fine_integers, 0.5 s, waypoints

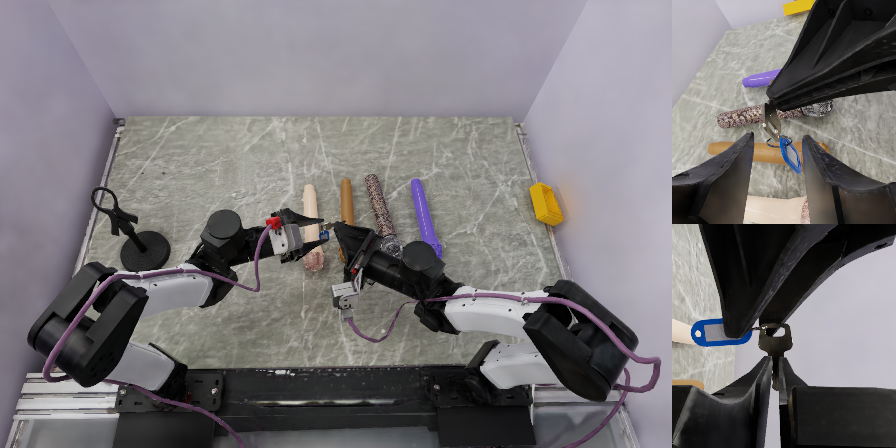R 261 -23 198, 48 87 -7, 9 3 100, 6. L 268 13 186, 28 -96 -2, -89 -26 -37, 36. Camera -181 9 964, 51 -3 -86, -2 -100 3
26117,-2288,19841,5904,20170,19125,649,26835,1259,18631,12723,-13889,16663,3649

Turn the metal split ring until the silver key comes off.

26177,-2350,19906,5980,20257,19089,0,26789,1298,18575,12796,-13831,16665,548
